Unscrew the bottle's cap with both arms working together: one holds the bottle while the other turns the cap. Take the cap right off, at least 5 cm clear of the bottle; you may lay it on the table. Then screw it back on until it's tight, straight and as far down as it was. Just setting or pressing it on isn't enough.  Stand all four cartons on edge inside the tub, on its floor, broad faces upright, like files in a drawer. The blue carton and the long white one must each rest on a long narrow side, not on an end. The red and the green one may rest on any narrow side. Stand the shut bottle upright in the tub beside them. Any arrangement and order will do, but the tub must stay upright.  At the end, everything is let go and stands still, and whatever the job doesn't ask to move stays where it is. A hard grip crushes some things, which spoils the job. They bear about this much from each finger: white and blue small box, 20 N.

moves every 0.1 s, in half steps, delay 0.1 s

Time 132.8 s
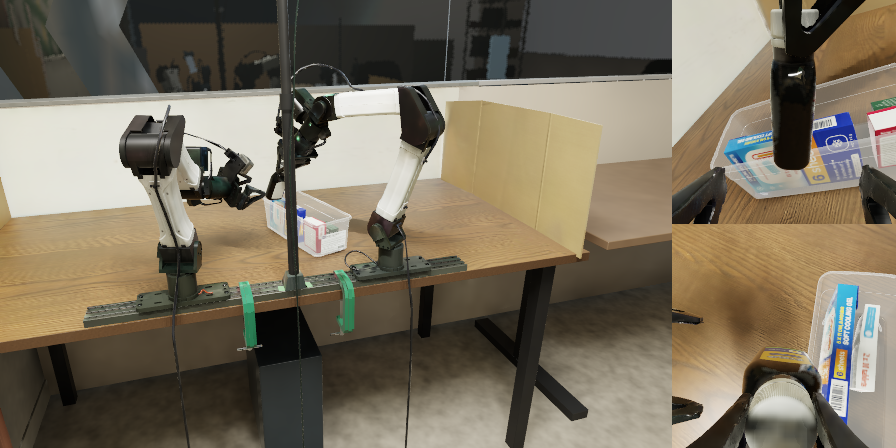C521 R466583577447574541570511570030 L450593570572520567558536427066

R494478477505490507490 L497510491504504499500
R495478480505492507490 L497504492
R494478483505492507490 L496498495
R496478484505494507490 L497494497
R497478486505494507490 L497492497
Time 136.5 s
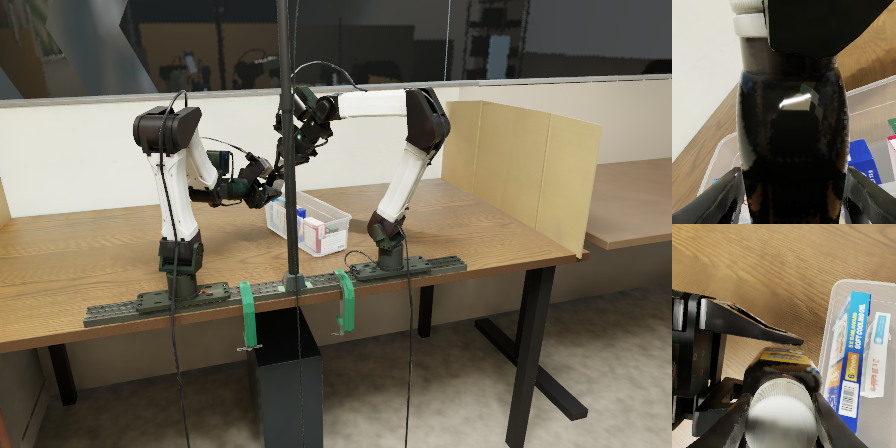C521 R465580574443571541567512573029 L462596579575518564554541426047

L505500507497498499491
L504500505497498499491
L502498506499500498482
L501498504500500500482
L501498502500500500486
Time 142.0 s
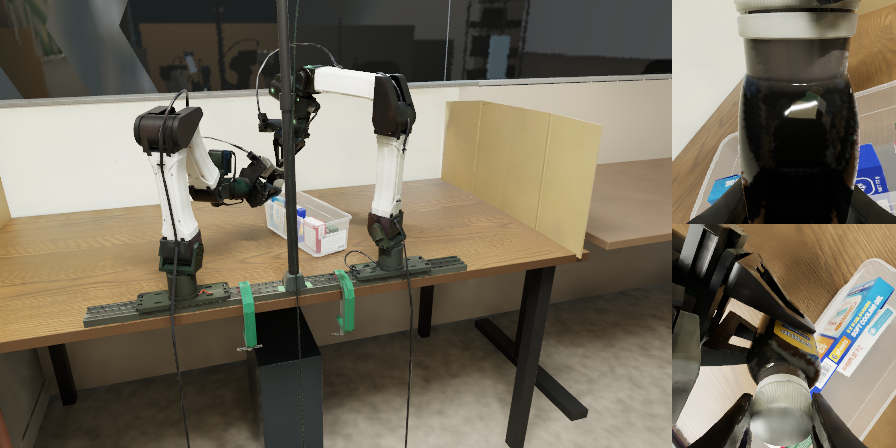C521 R466578574463592516518490598029 L463596581573518566556540427031

R502502499556368472490 L501502496
R502502499556366472490 L501502496
R502502499541404479490 L502502495
R503502501525440487490 L502502495
R503486501515470495490 L502500495
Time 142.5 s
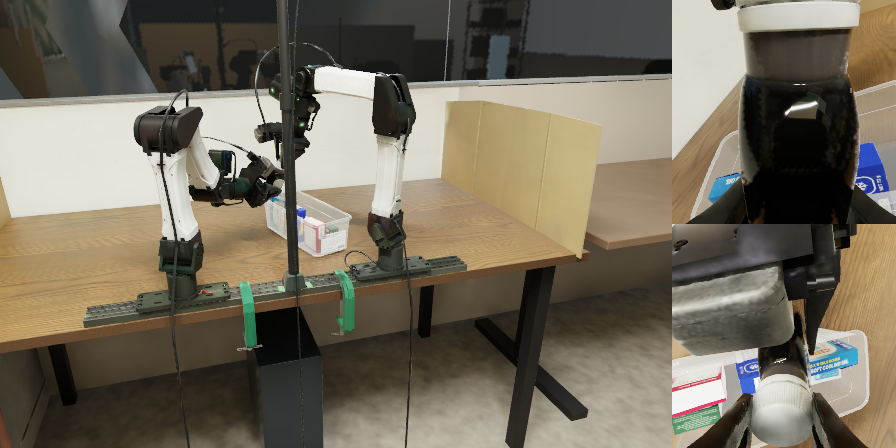C521 R466578574463592516452467581029 L462596581573519566556539427031

R505470502511484502490 L502500495
R511456500510492503490 L502502495
R518448498508496504490 L502504495
R526430495508498506490 L503506497
R533418490509500507490 L501506497
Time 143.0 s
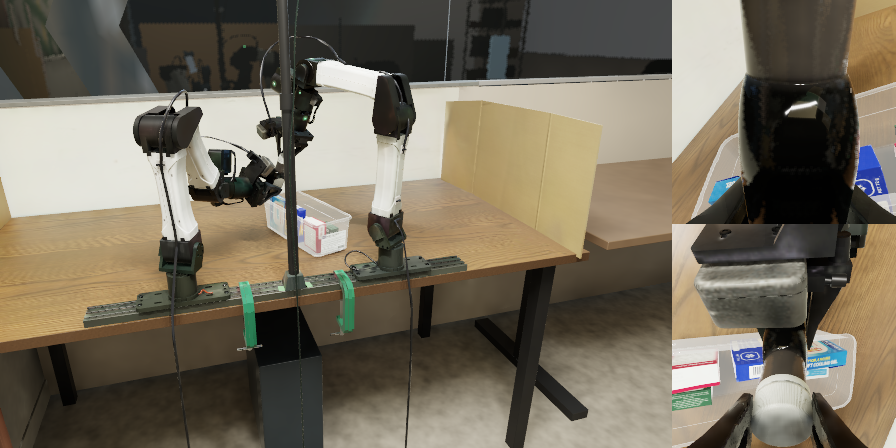C521 R469571573464592517447465577029 L463595580574518565555539426031

R531424487506500506490 L498506501
R528434488506498506490 L497506503
R516460492506498506490 L497506503
R509480495504498505490 L497506503
R507490495 L497506503
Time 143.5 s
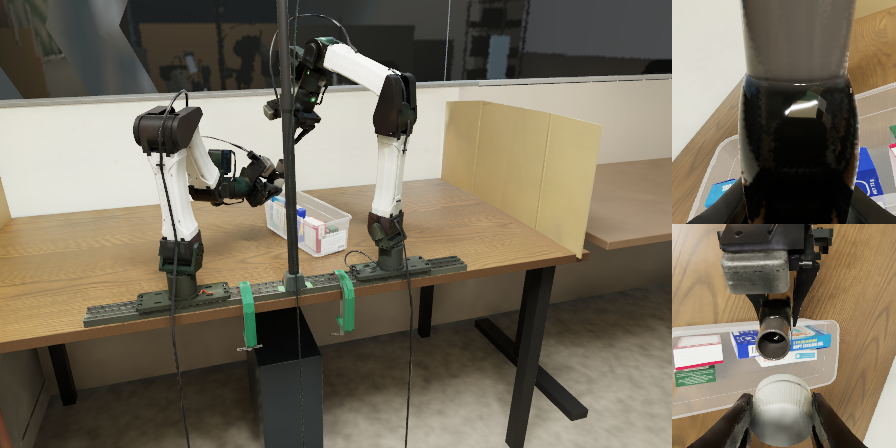C521 R473561572462590519448462576029 L463595580575518564554539426031

R507492495 L497506503
R507492495 L497506503
R507492495 L497506503
R505492496 L498506501
R503496497 L498506501
L500506500
L500504500
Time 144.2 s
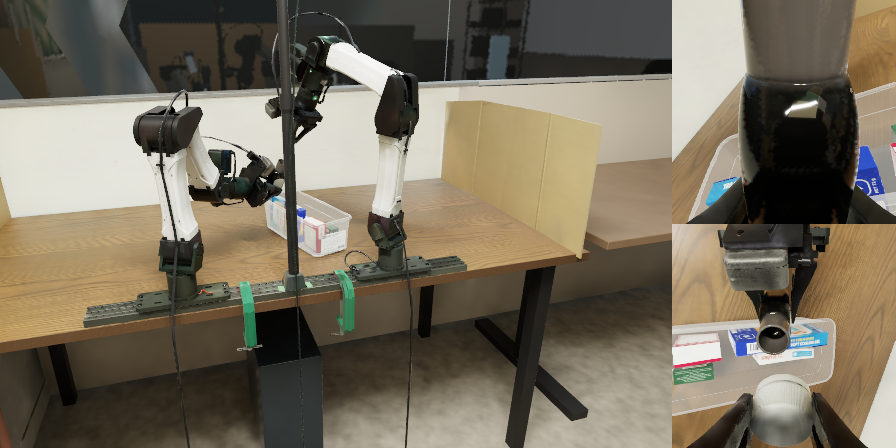C521 R474560572461590520448460575029 L463595580574518565555539426031

L500504500
hold
hold
hold
hold
hold
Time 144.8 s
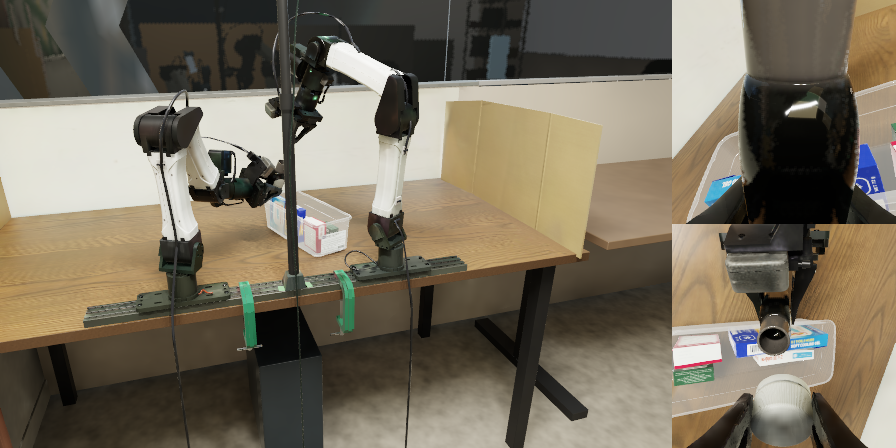C521 R474560572460590519448460575029 L463596580574518565555539426031

hold
R496520499497502497490
R491538499494502494490
R484560502491506493490
R475572507489510493490
R477570506489512493490
R477564502491512493490
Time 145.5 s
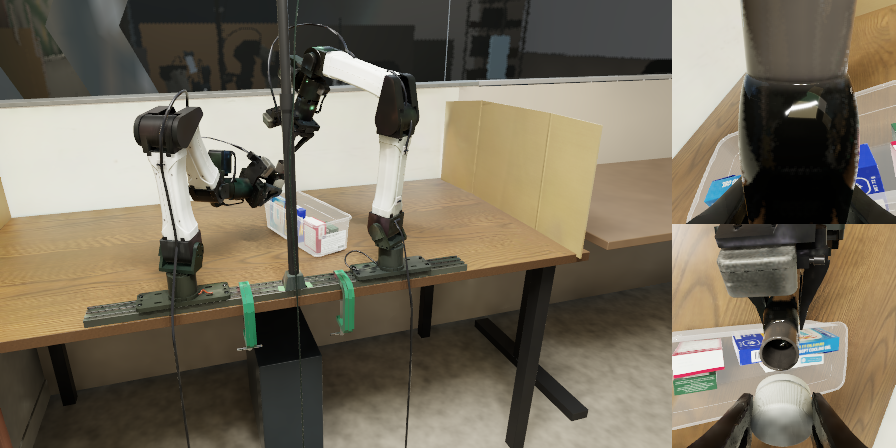C521 R471569573463591517449464579029 L463596580574518565555539426031

R480554503494510494490
R482548504495508493490
R486544507497506492490
R485544505497504492490
R487542505497502492490
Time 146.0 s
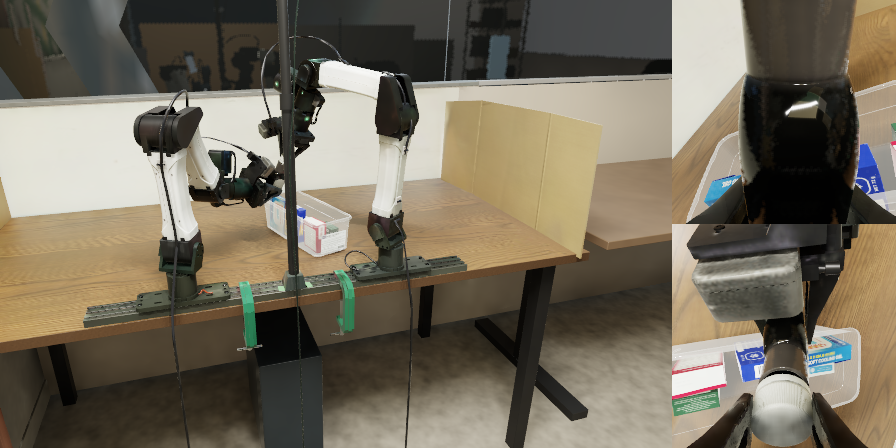C521 R469575573463591517452466581029 L463596581574518565555539427031

R489544506497502492490
R490538508497502492490
R491532510500504494490
R493522511501504496490
R495516510502504495490
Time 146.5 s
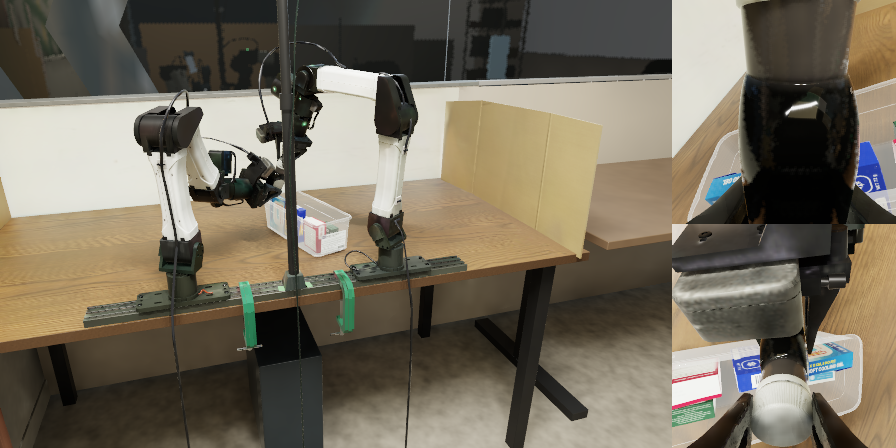C521 R467577574462591516452466581029 L463596581573519566556539427031

R497514510491526499490
R497514510482548504490
R494514508470580511490
R494514508459602515490
R496516508451620518490
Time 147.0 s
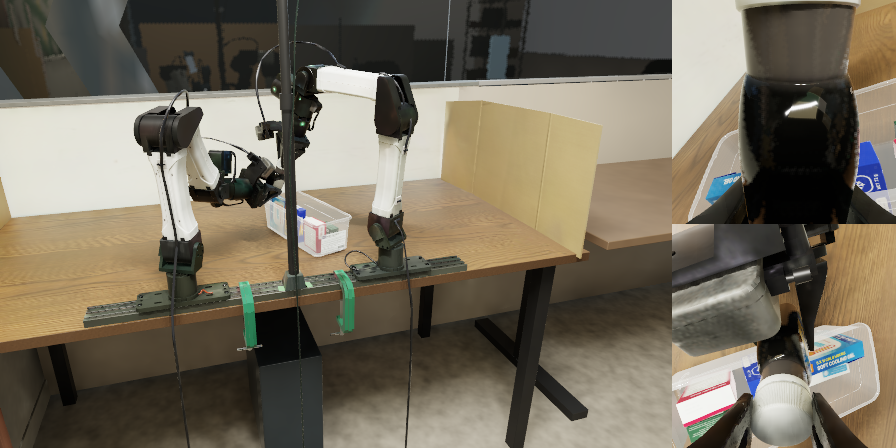C521 R467577574462591516479474594029 L463597581573519566556539427031

R496514508448630521490 L502494499
R496514508446632521490 L502494499
R496516508446634521490 L502494499
R496514508444634522490 L502494499
R496514508444634522490 L502494499
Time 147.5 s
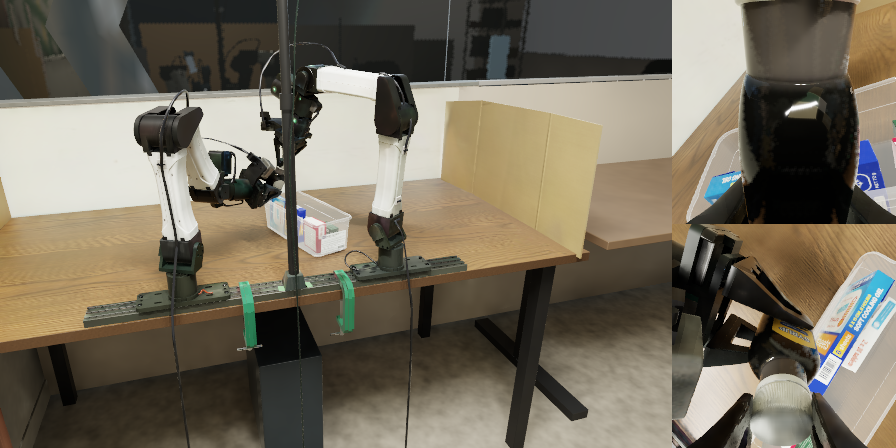C521 R467577574462591516554508584029 L463597580573519565555539426031

R494514508460598514490 L500494500
R494514506475560507490 L500496500
R498508505488532502490 L500496500
R499500504495516498490
R501494502497510497490
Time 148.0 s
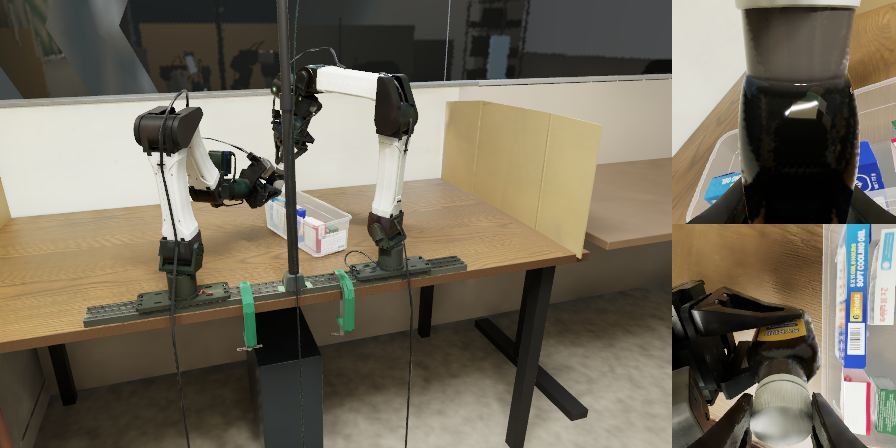C521 R467577574462591516581524554029 L463597580574519565555539426031

R501488502499506498490
R498492505 L499496504
R496496508 L499498504
R496498508 L498498505
R496498508 L498498505
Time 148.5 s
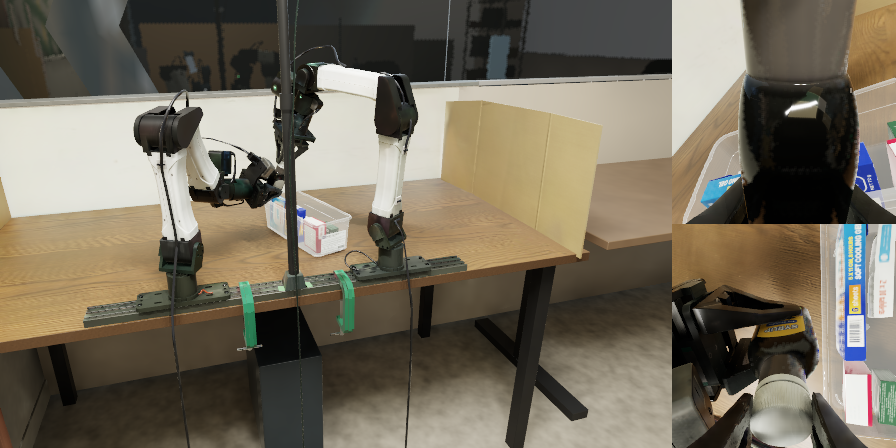C521 R468576573463591516582524552029 L463596580575518564554539426031

R496498508 L498498505
R496498508 L498498505
R496498506 L497498503
R496500506
R497502503
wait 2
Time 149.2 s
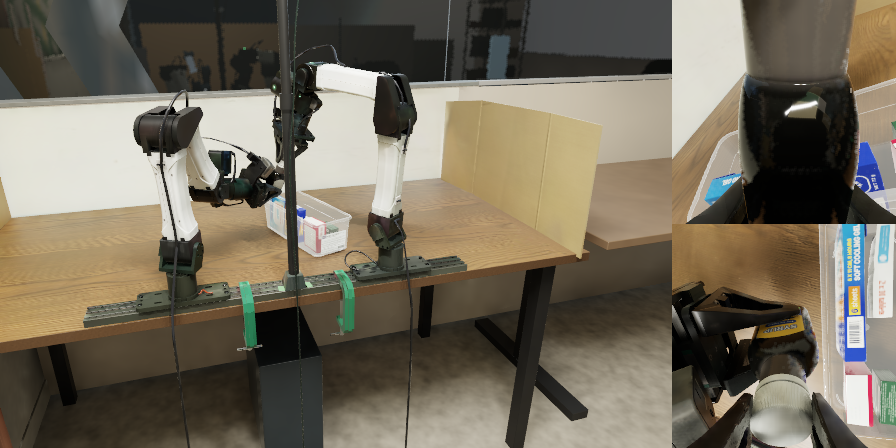C521 R467576574463592516582524551029 L463596580574518565555539426031

hold
R499500503516466492490
R499500503531432485490
R499500503541402479490
R500500500549388476490
R500498500553380475490
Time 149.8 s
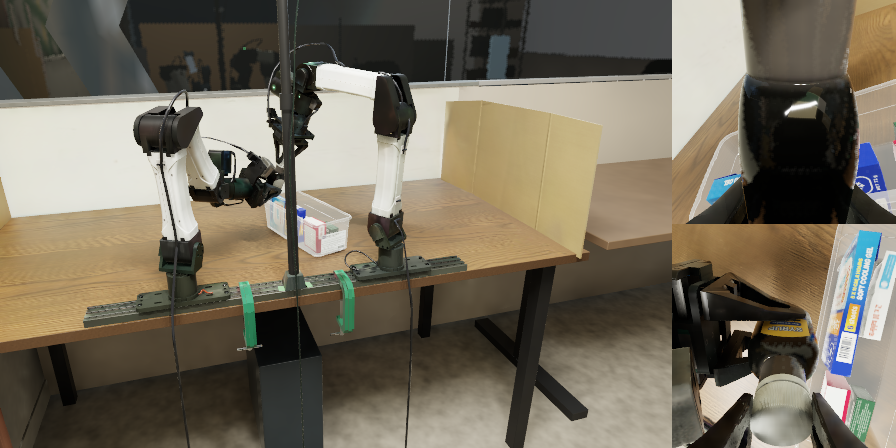C521 R467576574463592516560510580029 L463596581573518565555540427031

R502500499553376475490
R501500497554374474490
R501500497554374474490
R503500497554374474490
R503500497554374474490
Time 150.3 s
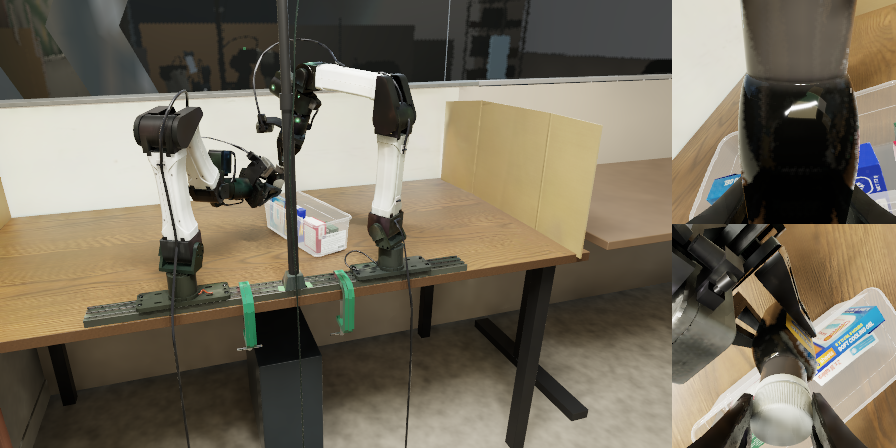C521 R467576574464592516489478597029 L463596581573518565556539427031

R503508497538408480490
R505516496522442486490
R505522496511470490490
R505522496506484492490
R503524497502490495490
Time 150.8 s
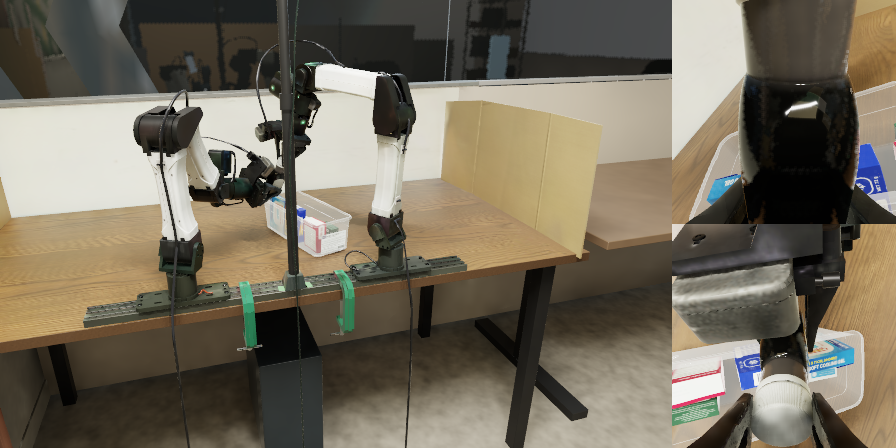C521 R467577574464592517453467582029 L463596581573518566556539427031

R501528497501492496490
R501528497501494496490
R501524497
R500520500501496497490
R500518500
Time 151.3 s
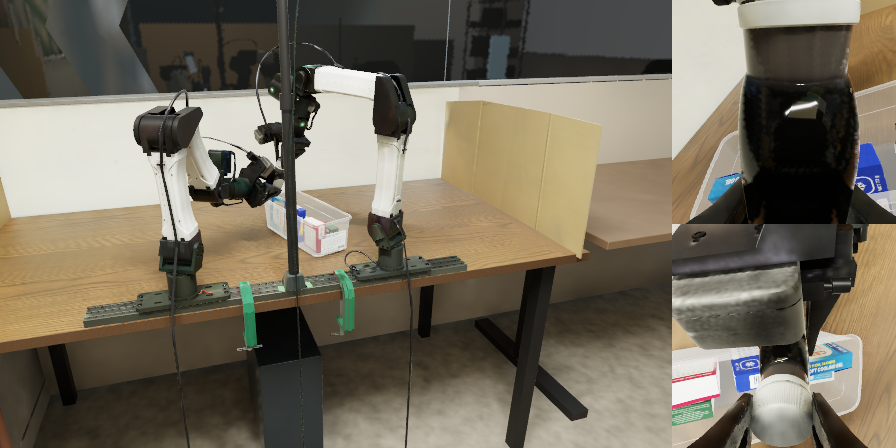C521 R466578574464592517451466580029 L462596581573518566556539427031

R502518499 L503502497
R501518497 L503502497
R501518497 L503502497
R501518497 L503502497
R501516497 L505500496
R503514497 L505498496
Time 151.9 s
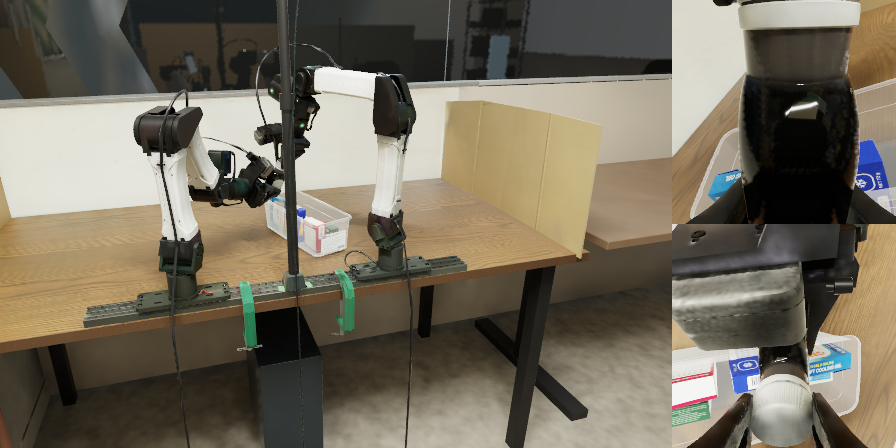C521 R466578574463591517451465580029 L462597581572519566556538427031

R503512497 L505496496
R503510497 L506494498
R501508497 L506494498
R501508497 L506492498
R501506497 L506492498
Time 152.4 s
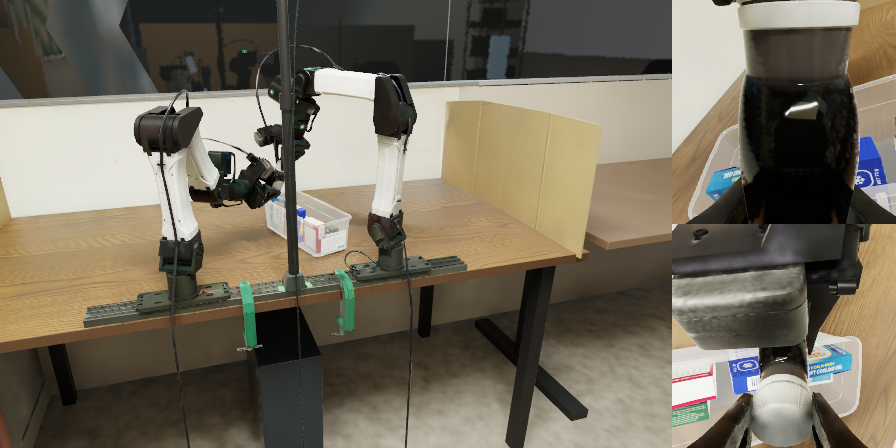C521 R466579574463591518450465579029 L462597581573520566556539427031

R501506497 L506492498
R501506497 L504492499
R501506497 L504492499
R501506497 L504492499
R501506497 L504492499
R501506497 L504494499
R501506497 L504494499
R502506499 L504494499
R502506499 L504494499
R502506499 L504494499
R502506499 L504494499
R500506500 L502494499
R500508500 L502494499
R502508499 L502494499
R500508500 L502494499
R500508500 L502494499
R500508500 L502496499
R500508500 L503496501
R500508500 L503496501
R500506500492514501490 L503496501
R498504501487528505490 L502496499
R499504503474558511490 L502496499
R499504503464584517490
R499504503456602520490
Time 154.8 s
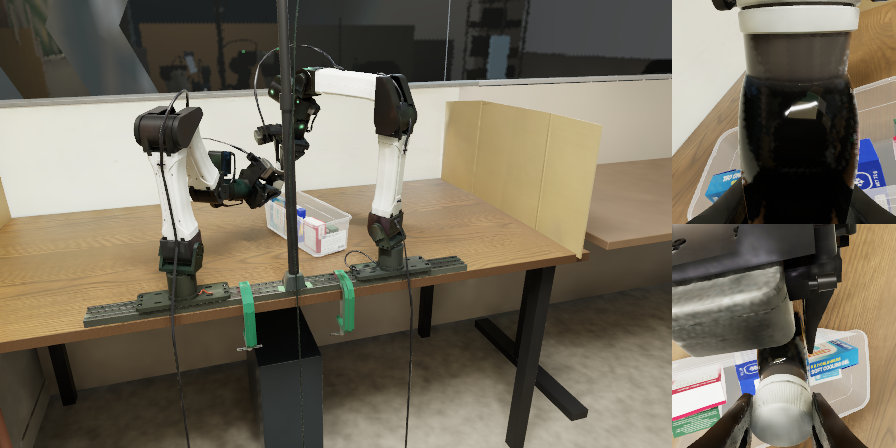C521 R466579574463591518468470590029 L462597580573519566556539427031

R499502504452610521490
R498504505451614522490
R498504507449618525490
R498504507449620525490 L497498503
R498504505449620525490 L498498505
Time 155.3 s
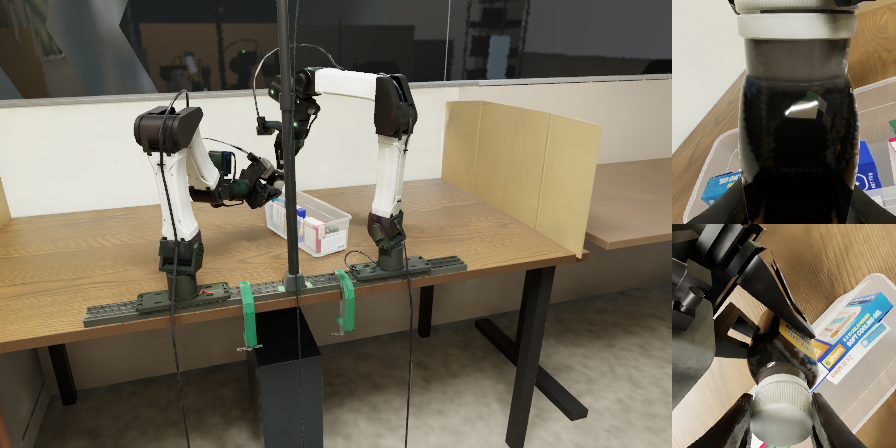C521 R466579574464591517533495594029 L463597580574519564555538426031

R496504506449620525490 L496498506
R496504506447620525490 L496498506
R496504508460590519490 L496498506
R494504508473560514490 L494498506
R497494510483544511490 L491496512503494501490
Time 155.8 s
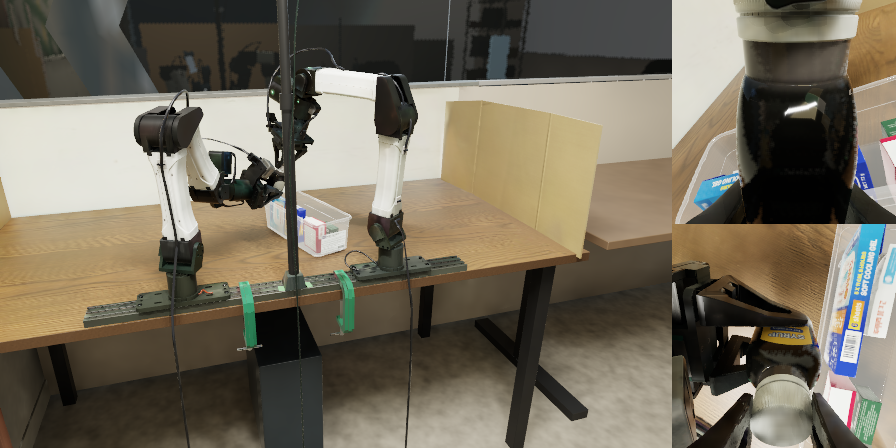C521 R467579573464592517573517566029 L464597579576519562553537424031

R499488509484538508490 L490496512503492501490
R501482508486534509490 L490496512503492501490
R501476508488530508490 L490496512503492501490
R499478509490528508490 L488498513503492501490
R499482509490526508490 L488500513501490502490
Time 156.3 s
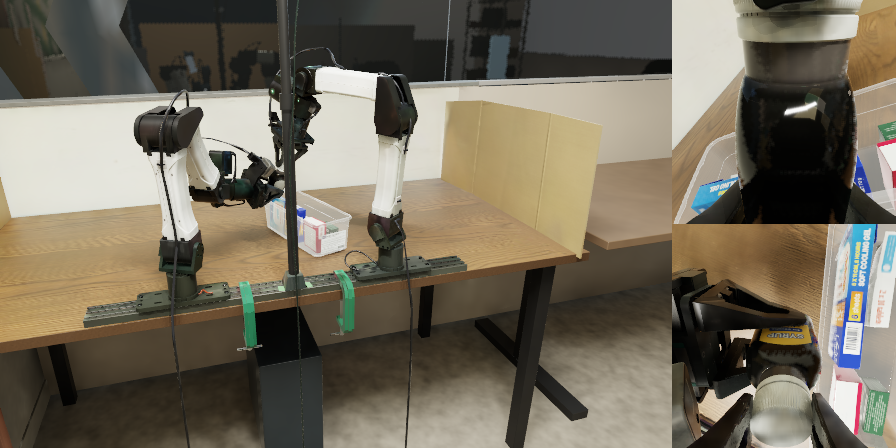C521 R467578573465592517576518562029 L465596579577518562552538424031

R499486509490526508490 L486506509499492503490
R499486509490526508490 L488506508499492503490
R498486507490526508490 L488506508499492503490
R499486509490526508490 L488506508499492503490
R498488507490524508490 L490508508499494503490
R498490507492520507490 L493510505
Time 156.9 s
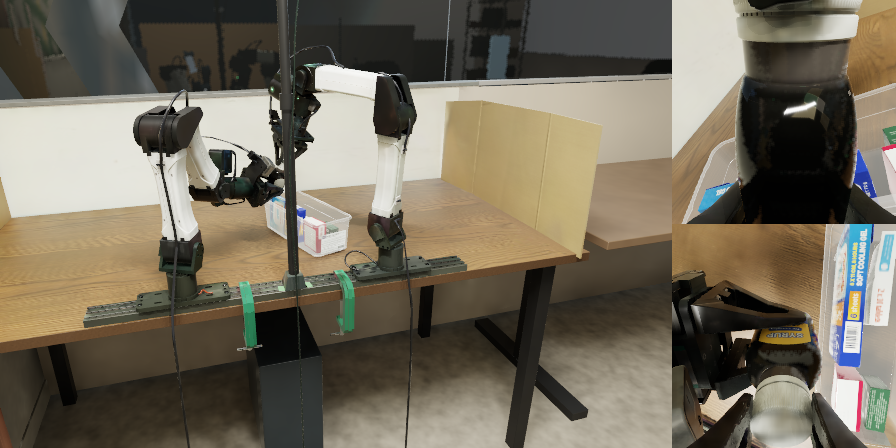C521 R467577573465592517579519559029 L464595580576517563553539425031

R500492506494518506490 L494512502
R500494506496514506490 L494512502
R501494504498510505490 L496512501
R501494502499506504490 L496512501
R501494502 L496512499
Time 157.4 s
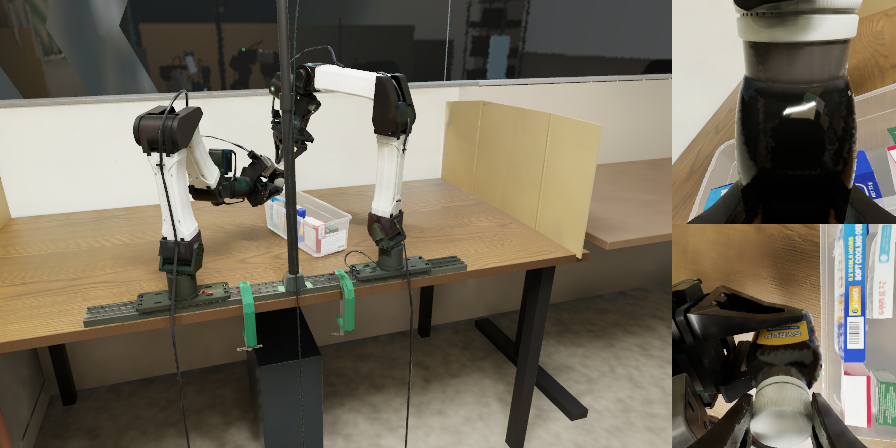C521 R467577573464592515582523552029 L464595580575517563553540426031

R501494502 L496512499
R501494502 L496510499
R501494502 L497510499
R501494502 L497510499
R500496500 L497510499
R500496500 L497510499
R500496500 L497510499
R500496500 L497510499
L499510498
R502496499 L499510498
L499510498
L499510498
L499510498496500499527
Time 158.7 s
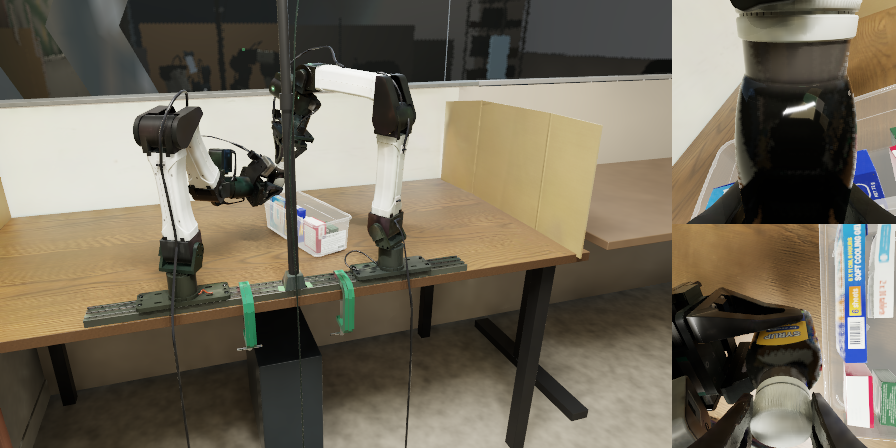C521 R467577574464592516582524551029 L464595580575517564554540426031

L499508498496500499527
R502498495501494497490 L504508494496504499515
R499504490502488495490 L512508487497508499500
R497506491501486496490 L512504487497510499500
R497506492501488496490 L512504487497508499500
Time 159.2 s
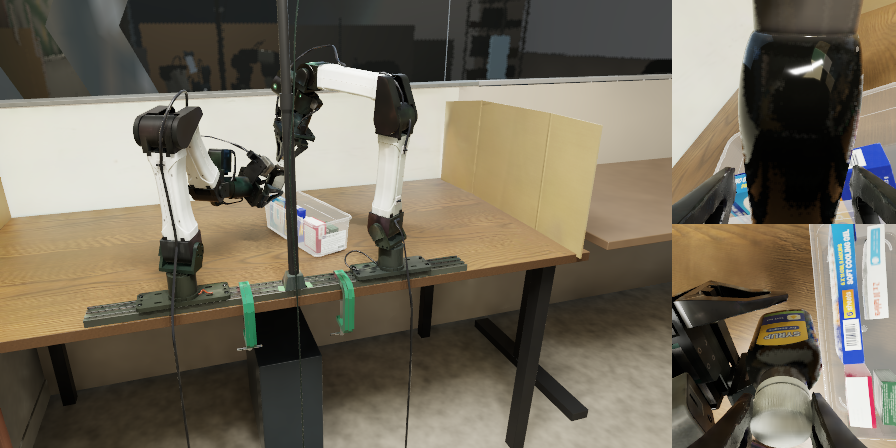C521 R468576575463591518585525547029 L462595582572518567557541429056

R498506494501490496490 L501506480497508499500
R496504495499492498490 L492506471497506499500
R494504496 L478500463
R495504498 L469488462
R495504498 L462480458504504499500
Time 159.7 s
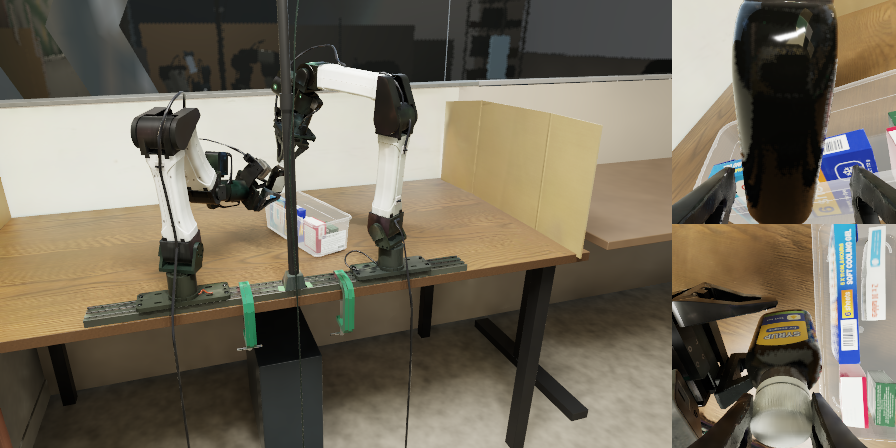C521 R468576575464591518583523551029 L459597577572520566557538427056

R496504499 L457480452504506499500
R497500503501494497490 L474482463504508501500
R499494509506490498490 L494484479506510500500
R504482518515478495490 L504492488504510501500
R506468528524468496490 L501496491503506501500
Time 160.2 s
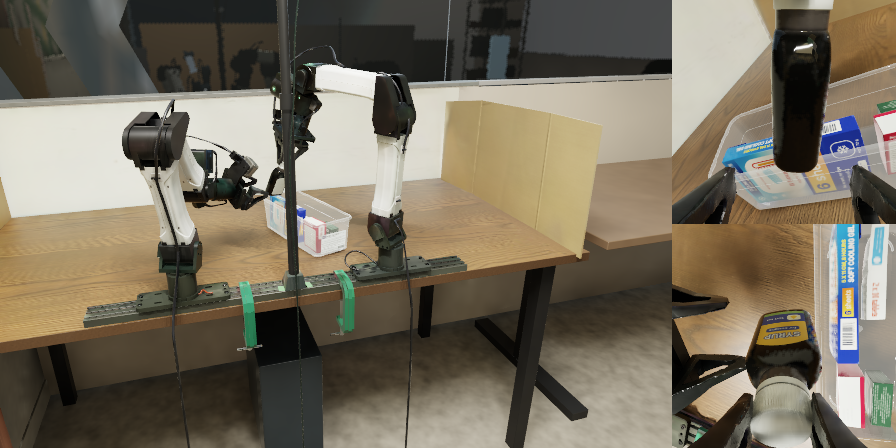C521 R468577574465592516580520556029 L453594572573519566556538427056

R510462533527460492490 L499496492
R514462538529456492490 L498494494
R516466539530454489490 L498492494
R518468538531454487490 L497494492
R520470538531454485490 L499492492
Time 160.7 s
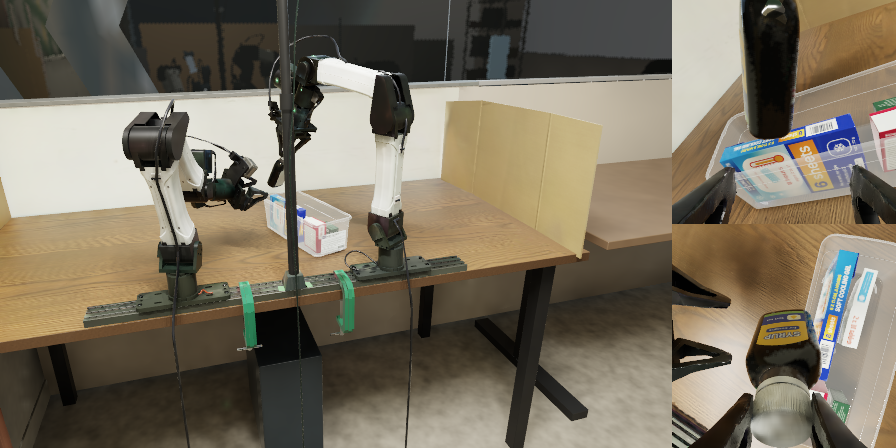C521 R470571579465591520562507578029 L453594572573519565556538426056

R521472539531454485490 L499494492
R524474536530454483490 L500496494
R525476534530454483490 L500498494
R527478533529454481490 L500498494
R527480533527454482490 L500498494
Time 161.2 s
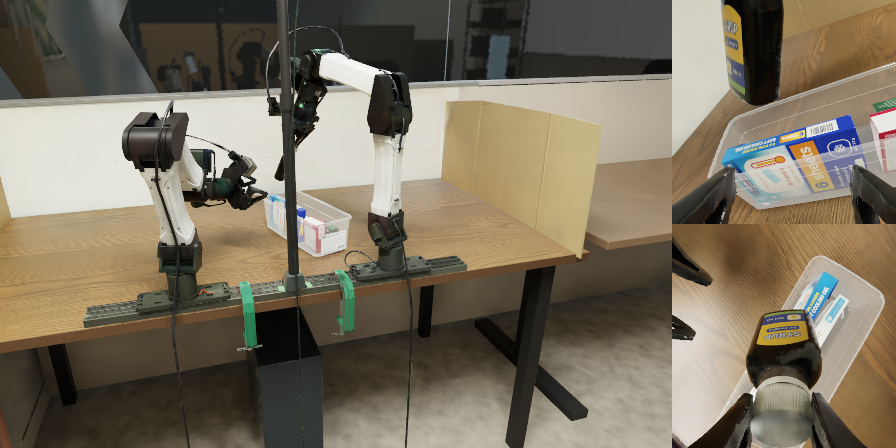C521 R474568584467591524536489593029 L453594572574519565555539426056

R529484532527454480490 L501498496
R530486530524452479490
R533488526524452477490
R532492525522452477490
R533498522519452476490
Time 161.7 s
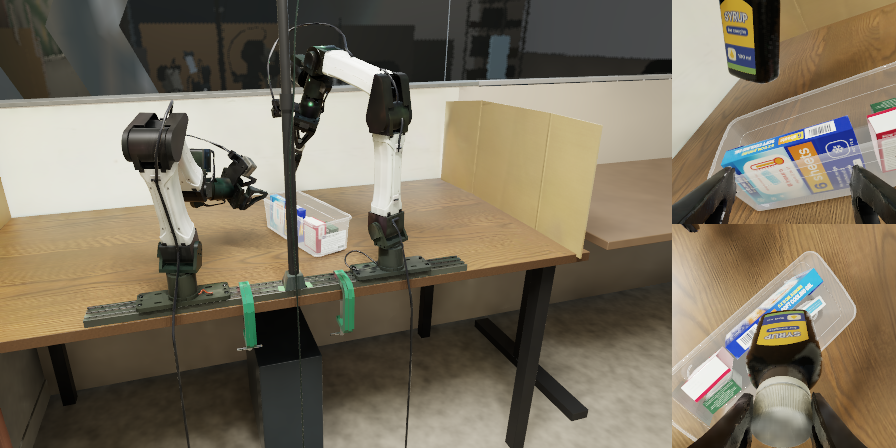C521 R479567587472592526504474596029 L453593571574518564555539426056

R536504519517454475490
R539514514513454472490
R543524508509454471490
R547542496501460472490
R547552488495468474490
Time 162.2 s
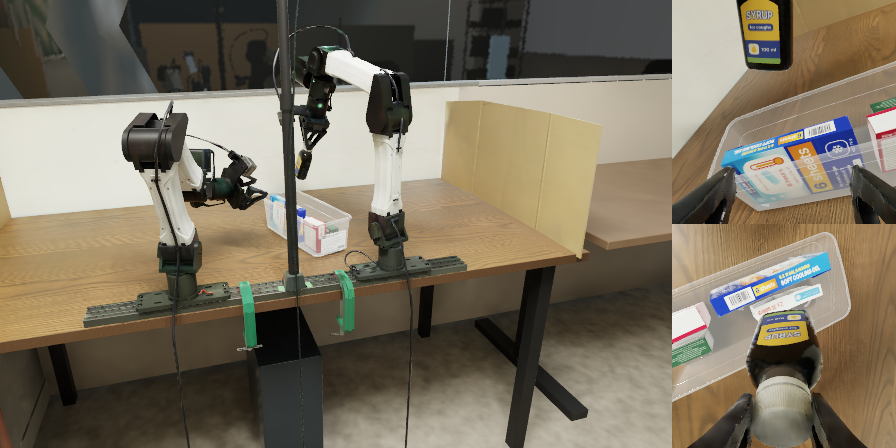C521 R485571589479595524471471591029 L453593571574518564555539426056

R543546483493476479490
R537532485495482485490
R530516489499490490490
R528510488500494494490
R527510486498498494490
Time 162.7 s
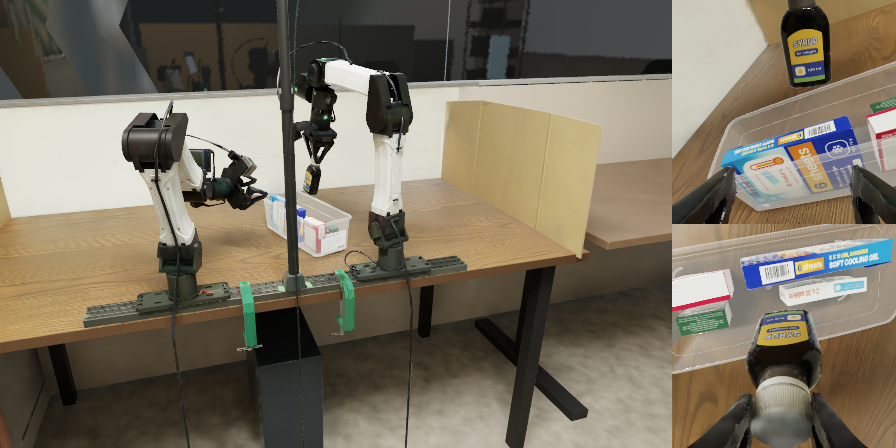C521 R490579586487598516456480588029 L453593571574518564555539426056

R525510487
R524512489498502494490
R524512489
R524510489499504496490
R522508490499504496490
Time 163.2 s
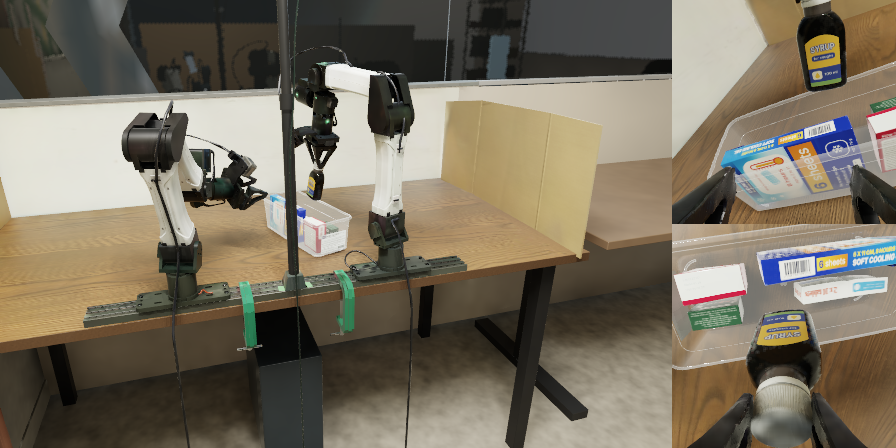C521 R492582584490599513454484587029 L453593571574518564555539426056

R520504495
R518502496
R516498498
R515496499
R515496499
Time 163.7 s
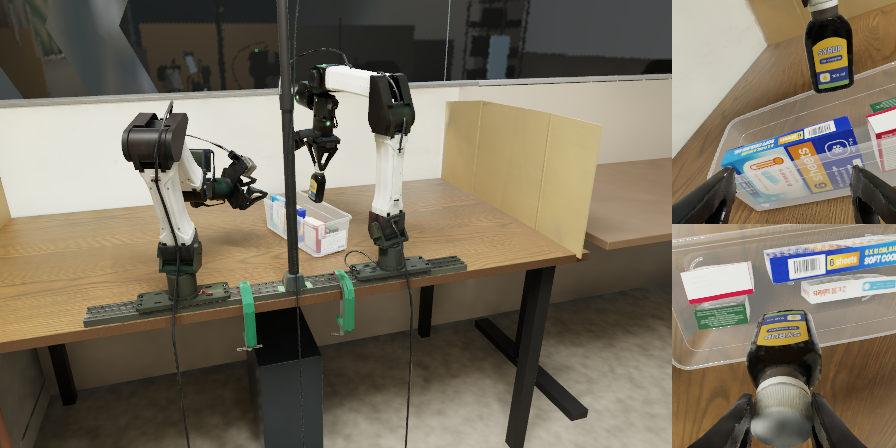C521 R492583583490599512454485587029 L453593571574518564555539426056

R515496499
R512498498
R508500499
R504502501
hold
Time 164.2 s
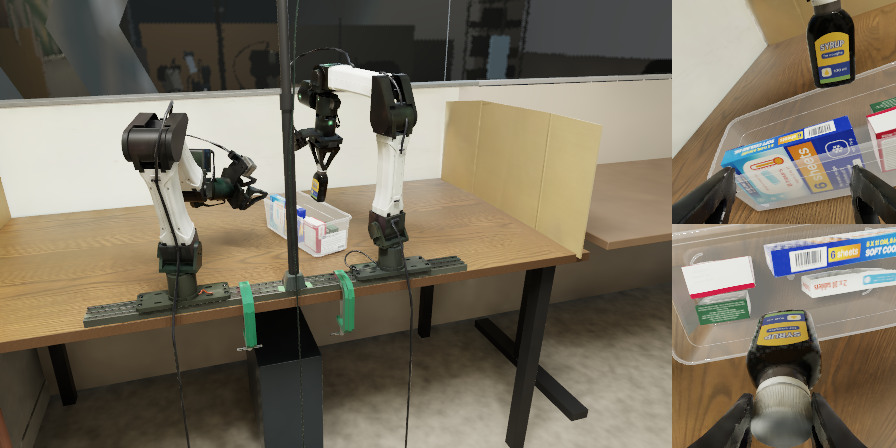C521 R494582583491599513455484588029 L453593571574518564555539426056

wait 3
R488502502502500495490
R477504506505502490490
R476516511500502487490
R478528514495502487490
R481550518489502487490
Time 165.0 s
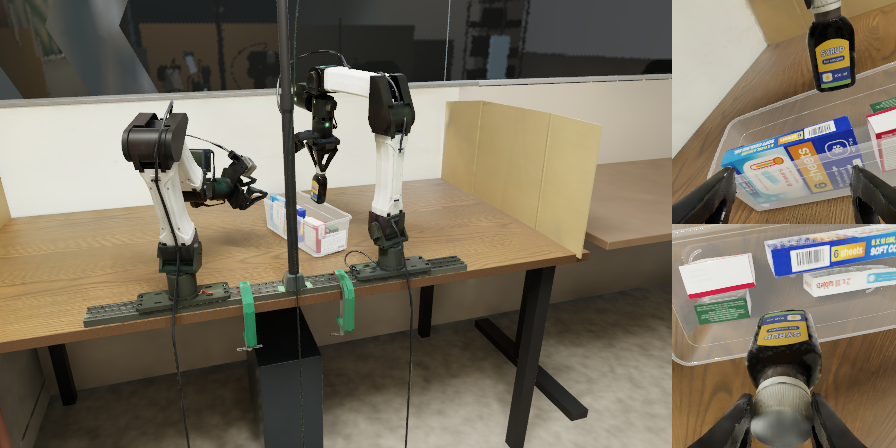C521 R493585584496599512455487588029 L453593571574518564555539426056

R479566518487500488490
R480560516488500490490
R484572510485500486490
R484580508485500486490
R487570507485500488490
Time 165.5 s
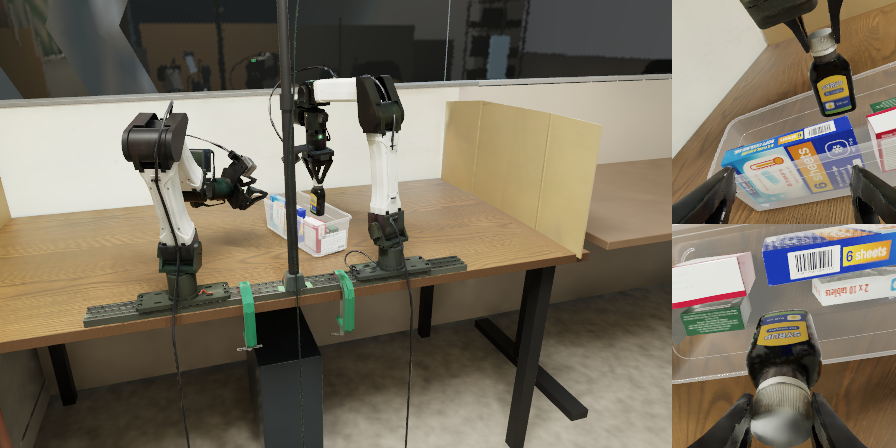C521 R490596587503600505455496589029 L453593571574518564555539426056

R492570501488500491490
R494568500494500494490
R495566498494500496490
R497562492494500494490
R498548494494500496490
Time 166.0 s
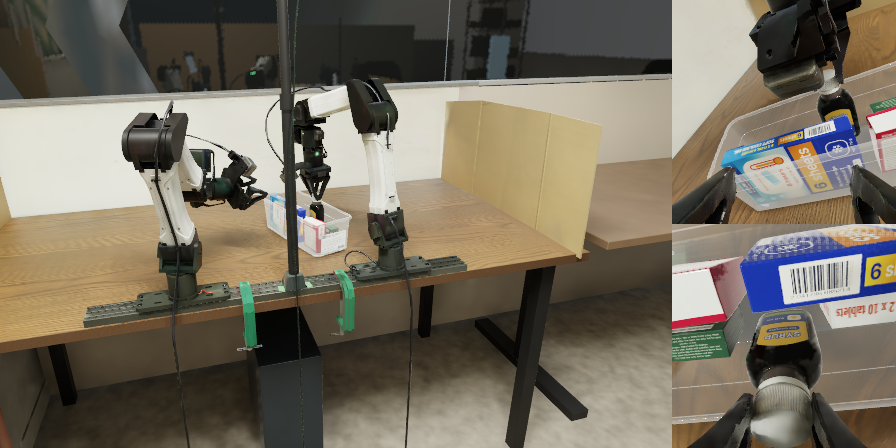C521 R489608588505600502455500589029 L453593571574518564555539426056

R496536495494500496490
R496524495494500496490
R497518497
R496516495497500497514
R495516498497500497514
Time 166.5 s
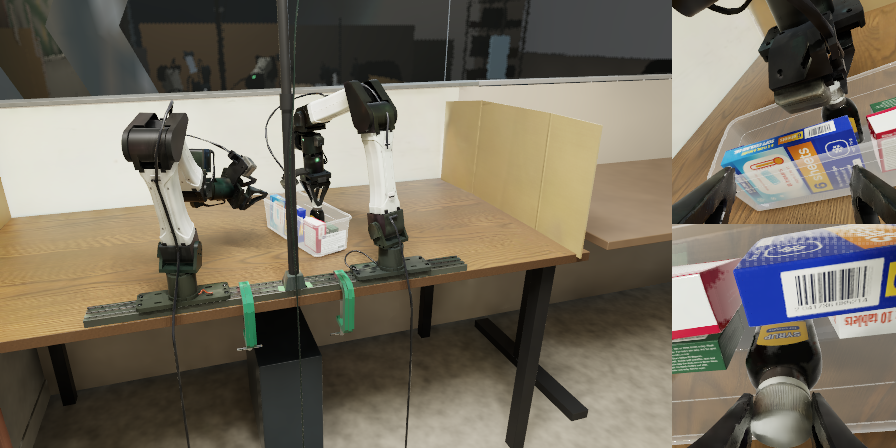C521 R489611588505600502455501589032 L453593571574518564555539426056

R495514498497500497509
R496514495
R492498501500498500500
R487484507503498503500
R487472507
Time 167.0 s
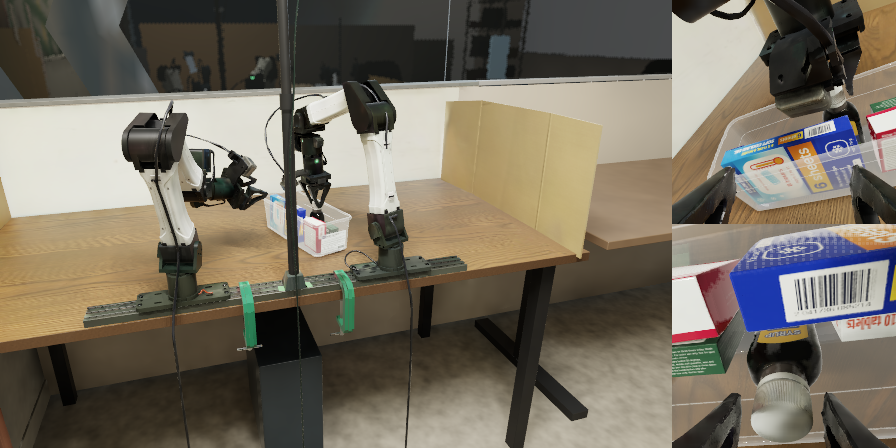C521 R489612588506600501456502590041 L453593571574518564555539426056

R486460509
R489448506
R491442503
R494442500
R495444498506498504500
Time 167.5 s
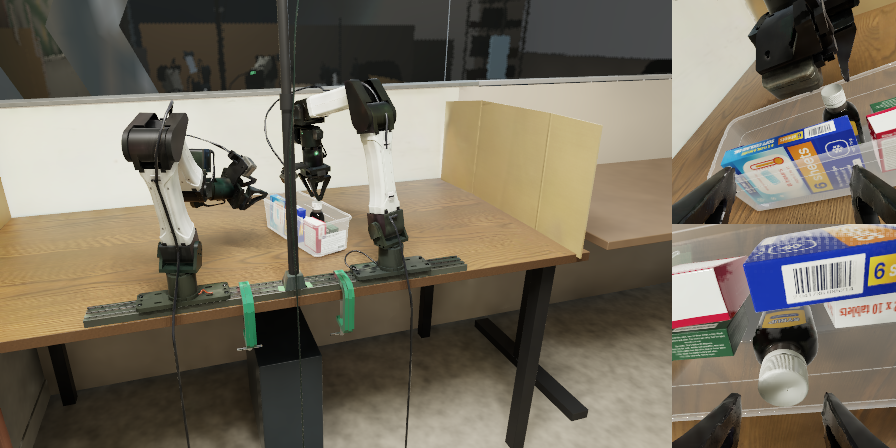C521 R489605588507600500456503590041 L453593571574518564555539426056

R496420499512498509500
R491394503521498516500
R487382507530498523500
R487388507532498525500
R492410503526498520500
